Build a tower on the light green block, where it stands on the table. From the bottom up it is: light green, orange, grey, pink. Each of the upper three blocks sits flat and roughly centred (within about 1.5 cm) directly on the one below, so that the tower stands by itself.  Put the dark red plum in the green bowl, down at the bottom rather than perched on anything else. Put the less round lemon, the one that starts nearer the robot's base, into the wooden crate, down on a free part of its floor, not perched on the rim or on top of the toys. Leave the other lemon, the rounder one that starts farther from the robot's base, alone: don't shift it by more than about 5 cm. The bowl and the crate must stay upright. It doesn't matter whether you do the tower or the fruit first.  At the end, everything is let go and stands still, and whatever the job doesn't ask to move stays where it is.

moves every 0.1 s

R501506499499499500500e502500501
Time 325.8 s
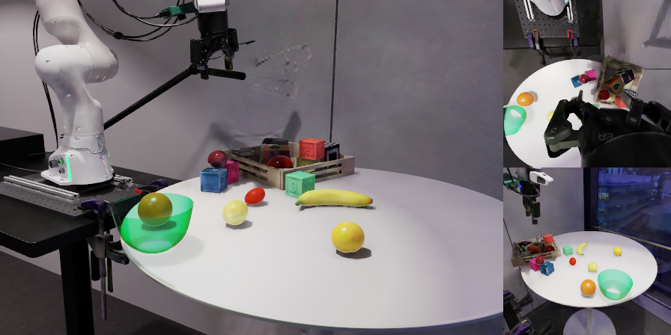C514 R477520566506597524564478574088e368432605

R503522498496498501500e508499502
R505545496491496502500e517499504
R505568493487493502500e526499505
R501584492484489503500e532499505
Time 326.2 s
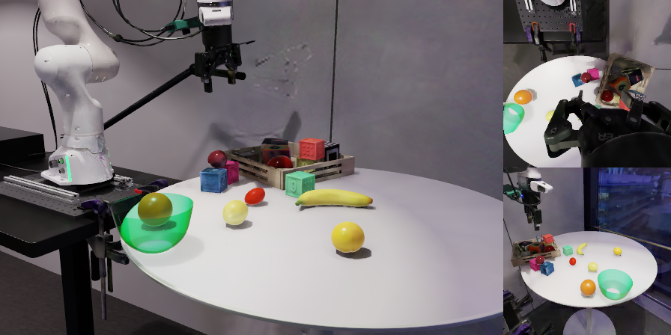C514 R479529566505598518562483576088e371432605

R496588493484487503500e534500503
R491582495486485502500e532500501
R489567497488486501500e526501500
R490546496491489501500e517501500
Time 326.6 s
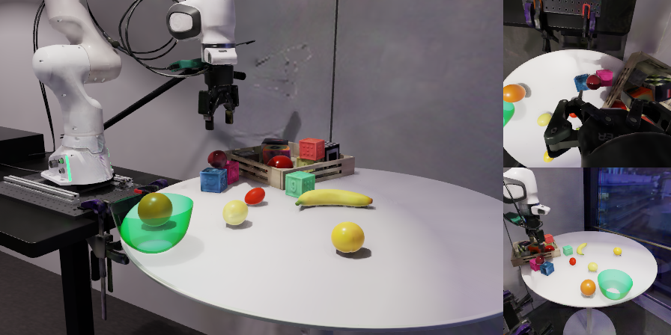C514 R477557567500600504552496586088e381432605

R493524495494493500500e509501502
R497508493497496499500
R499500492498497499500
R499498492498498499500
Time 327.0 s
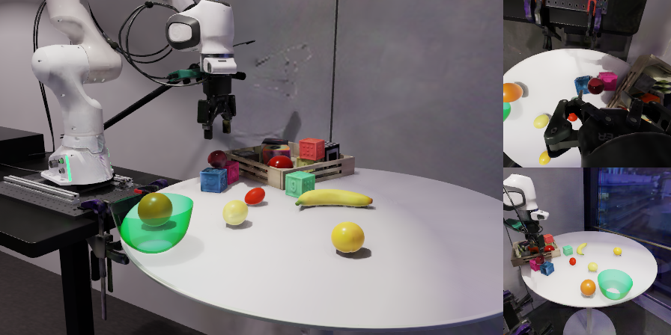C514 R476561567500600502549498587088e383432605

R499498494
R500498494
R499499495
R499499496
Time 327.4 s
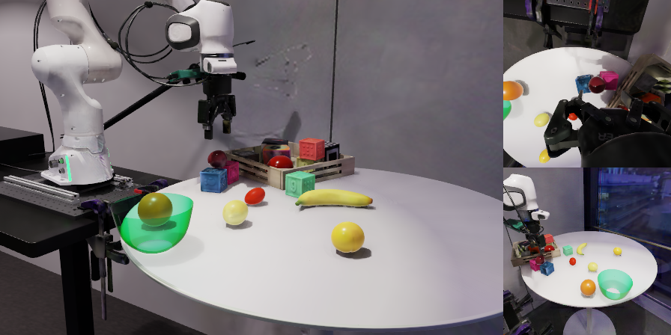C514 R476561566501600501548499588088e384432605

R498499498
R498499499
R498499500
R498499500
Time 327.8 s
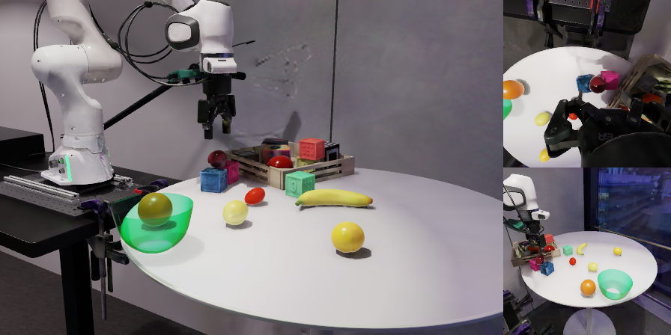C514 R476561566501600500547499588088e384432605

hold
hold
hold
hold
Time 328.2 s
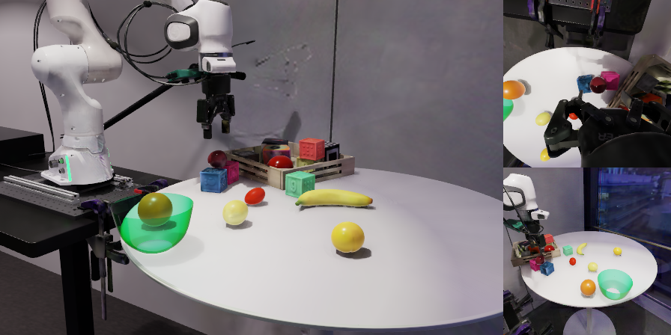C514 R476561566501600500547500588088e383432606

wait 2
R503511500
R505521499
R504531499
R504538500
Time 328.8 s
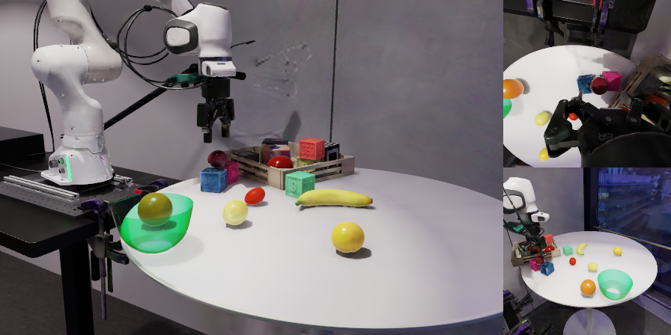C514 R476564565502600498546501589088e384432605

R504537501
R505533501502502501500
R505526501502502501500
R505521501502502501500
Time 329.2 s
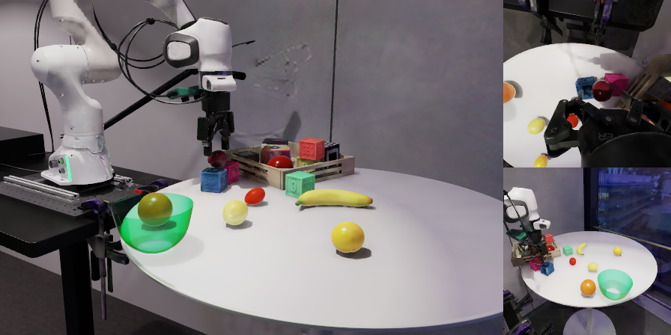C514 R476573565501600499545501589088e390433599

R505515502
R505512502
R505509502501502500460
R505507501501502500460
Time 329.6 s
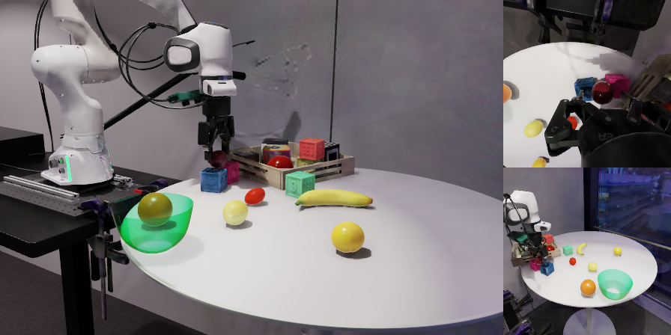C514 R476575565501600499545500589080e392433597

R504506501501503501460
R503505501501503501460
R503505501501503501460
R503505501502502501460
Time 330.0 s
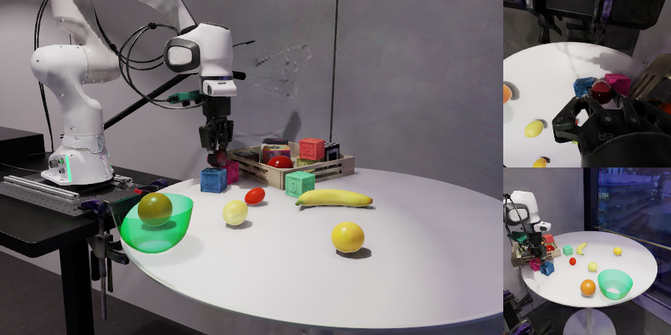C514 R476575565501600499546501589051e392433597

R503493501502502501460
R503480500501501500460
R500474494501501501460
R496470488
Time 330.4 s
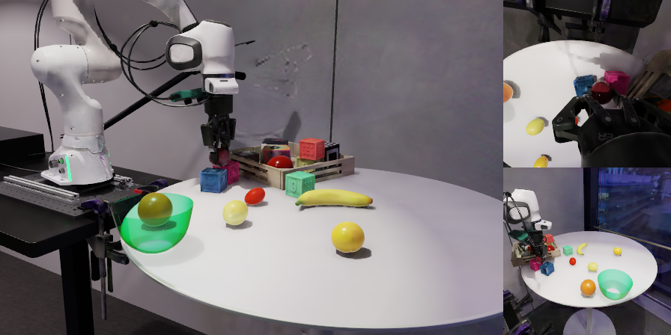C514 R477574565501600499547501588051e392433597

R491472476
R487476466
R485480461
R484484459
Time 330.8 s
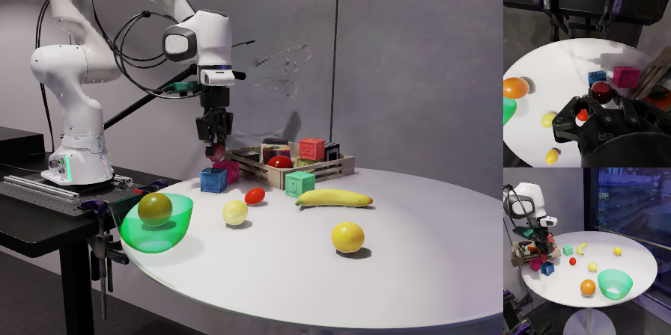C514 R475568553501600498548502588051e390432598

R485487458503499501490
R486489460503498501490
R487490460503498501490
R488492459502498501490
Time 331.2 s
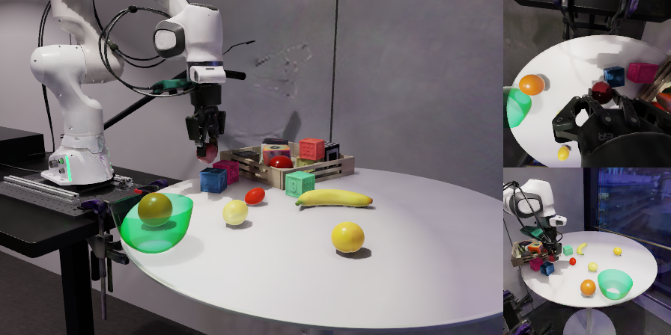C514 R471565540502600498549501587051e389432595

R489494458502498501490
R489495457503498502490
R489495456503497502490
R489495455503497502490
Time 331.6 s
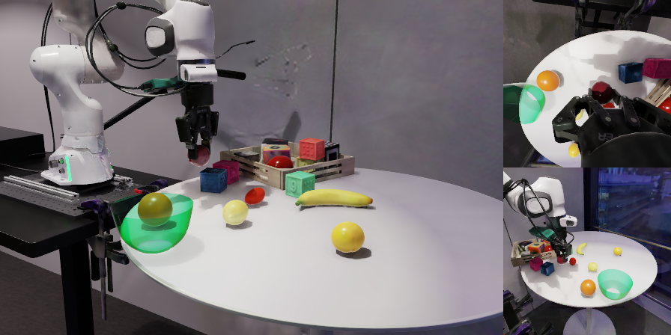C514 R467564526502600498549501587051e390433591

R491495458503497502490
R491496458503498502490
R491495457503498502490
R490496457503497502490
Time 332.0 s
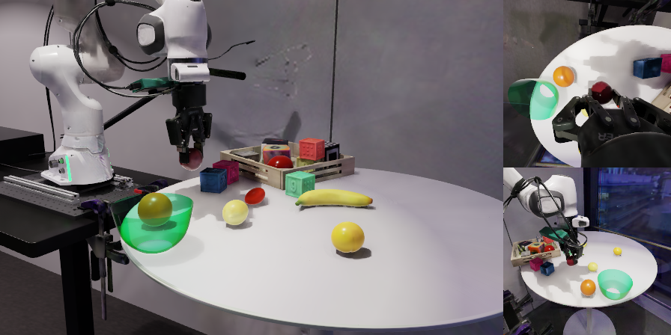C514 R464563513502600498549501587051e392434585

R490496456503497502490
R490496455503497502490
R491496456503497502490
R491496456503498501490
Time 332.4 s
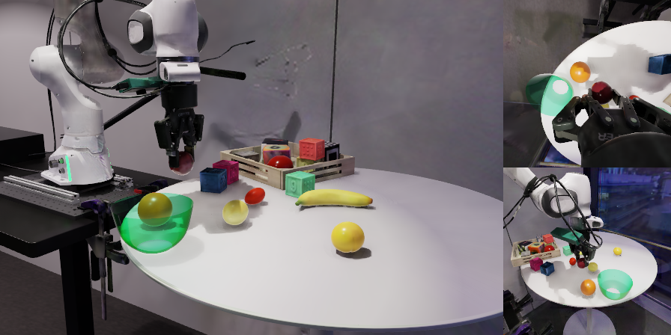C514 R461562500501600498549501587051e393435579

R491496455503498501490
R491496458503497501490
R491496457503497502490
R491496456503497502490
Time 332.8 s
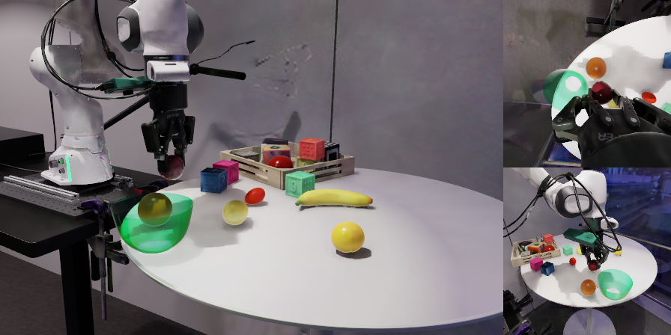C514 R457561485502600498549501587051e394438571

R492496458503497502490
R493498459503497501490
R494500463503497501490
R495501468503497501490
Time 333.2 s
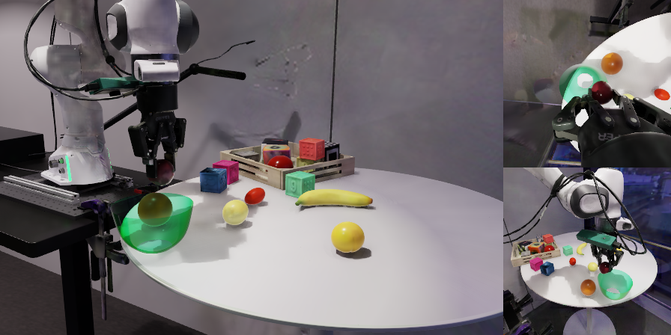C514 R454560473502600498549501587051e395441564

R496502473503497502490
R497501479503497502490
R498500485503497501490
R499502489502497501490
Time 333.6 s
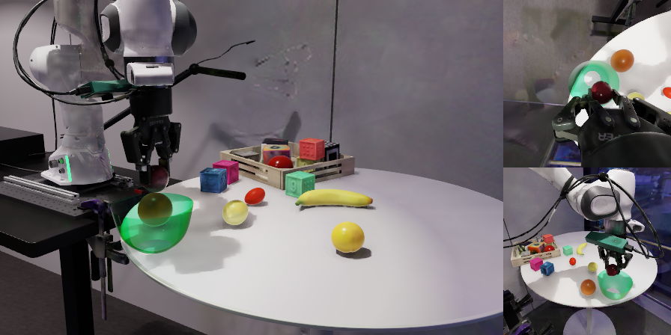C514 R453561466501600498549501587051e396444559

R499503493502497501490
R499505495502498501490
R499505495502498501490
R499506494502497501490
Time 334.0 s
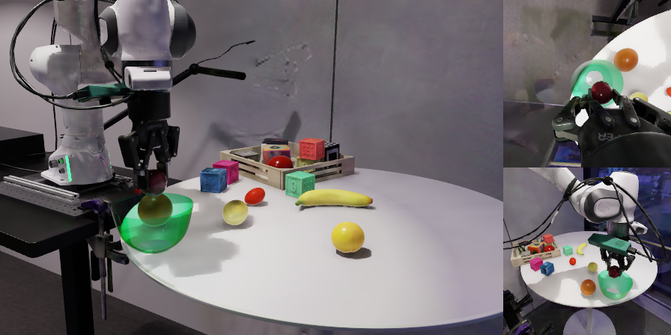C514 R453563464501600498549501587051e397445558

R499506493502497501490
R499504495502497501490
R500502497502497501490
R500500499502497501490
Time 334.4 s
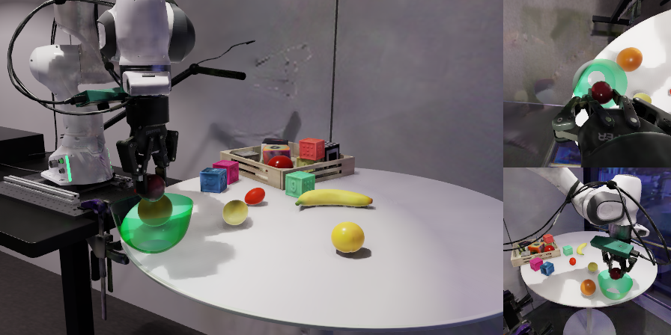C514 R452564462501600499549500587051e397446556

R501498500501497501490
R500498501501497501490
R500498501502497501490
R500498502
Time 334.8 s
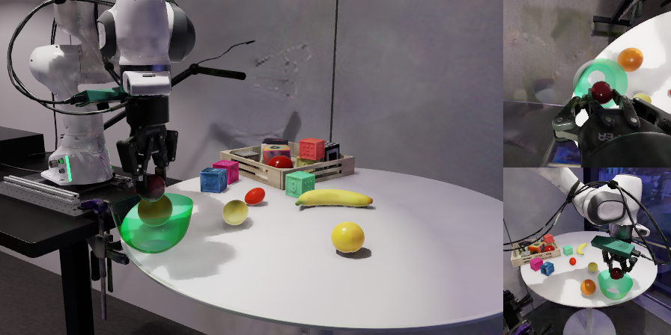C514 R452564462501600499548500588051e397446556

R501499502
R502500501
R502501502
R502501501
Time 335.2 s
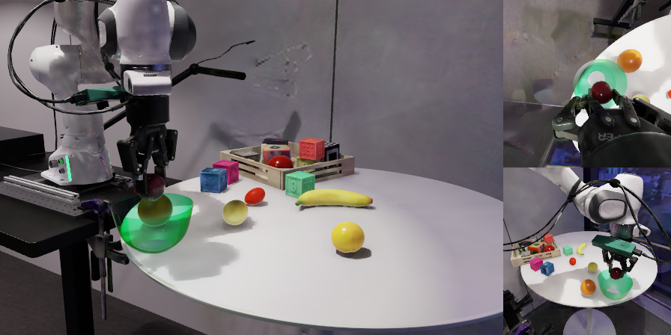C514 R452564462500600500547500588051e398447555

hold
hold
hold
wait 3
R502514500
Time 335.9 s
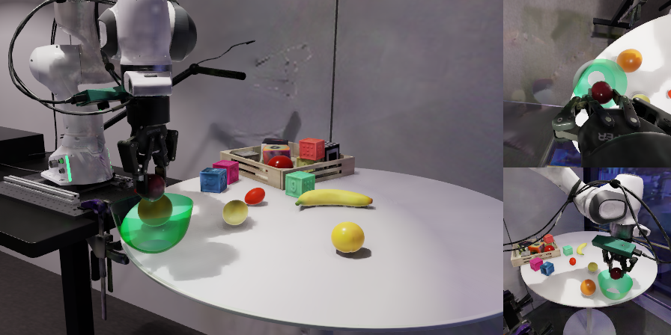C514 R452564462500600501547499588051e398447555

R502528499
R502542498
R503550497
R503548496
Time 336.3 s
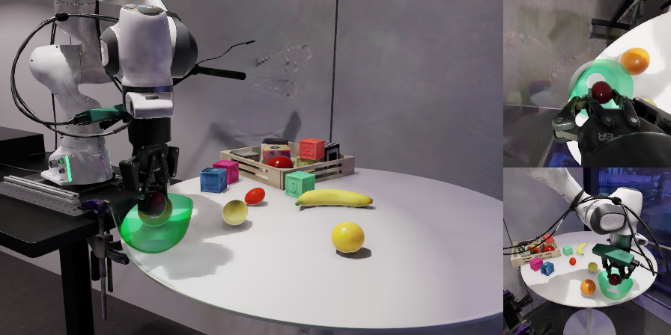C514 R452574463500600503547498588051e400450551

R502542496497501499490
R502531496497500499490
R501522496496500499490
R501514496496500500490
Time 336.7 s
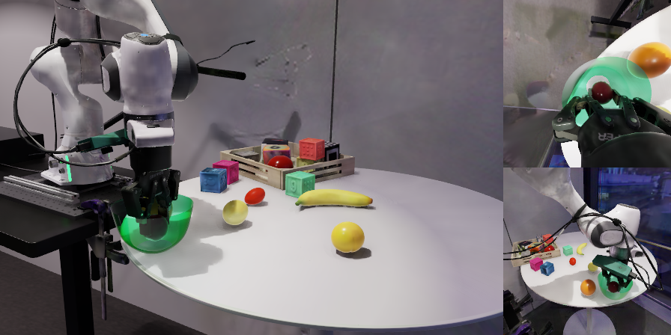C514 R453584463500600503547497588051e401454547

R501510496496500500490
R501506497496500500514
R500504497496500500510
R500503497497500500510
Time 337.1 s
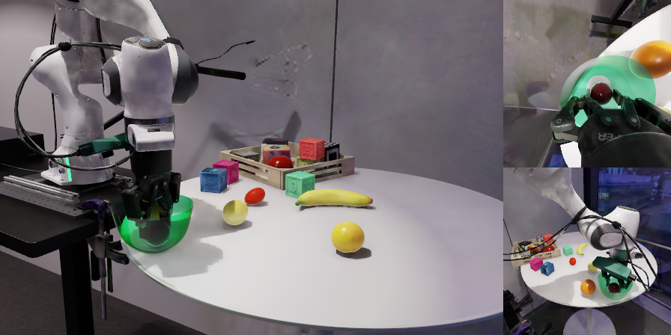C514 R453586463500600503547497588059e402455546

R500503497497500500500
R499491499497500500500
R498478500497500500500
R500465502497500500500
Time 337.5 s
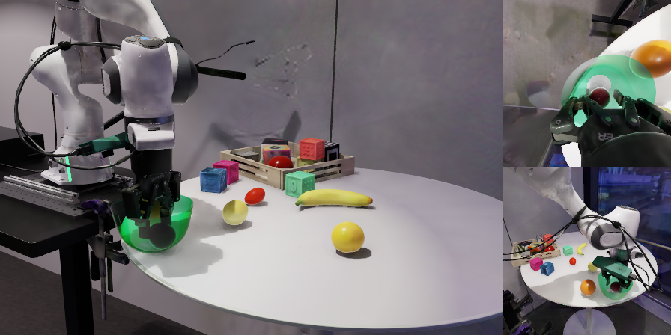C514 R453584462501600502547498588061e402454547

R501453505
R506447512499500501522
R511446519500501501522
R519454527500501501520
